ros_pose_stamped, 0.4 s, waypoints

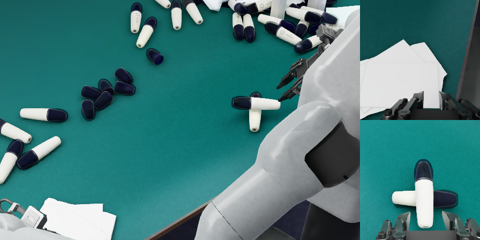R 315 -312 96, 49 35 -80, 58 -82 0, 52. L 443 393 60, 0 -59 -81, -100 -1 1, 26. Camera -189 830 1262, 42 -55 -73, -80 -60 0
right_pose: {position: {x: 0.3149, y: -0.3119, z: 0.0961}, orientation: {x: -0.903, y: -0.288, z: -0.304, w: 0.097}}
right_gripper: {position: 0.0518}
left_pose: {position: {x: 0.4434, y: 0.3925, z: 0.0601}, orientation: {x: 0.675, y: -0.669, z: 0.219, w: 0.221}}
left_gripper: {position: 0.0257}

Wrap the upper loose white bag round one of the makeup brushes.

right_pose: {position: {x: 0.3325, y: -0.2984, z: 0.0660}, orientation: {x: -0.902, y: -0.289, z: -0.305, w: 0.098}}
right_gripper: {position: 0.0504}
left_pose: {position: {x: 0.4345, y: 0.3820, z: 0.0303}, orientation: {x: 0.675, y: -0.669, z: 0.220, w: 0.220}}
left_gripper: {position: 0.0250}
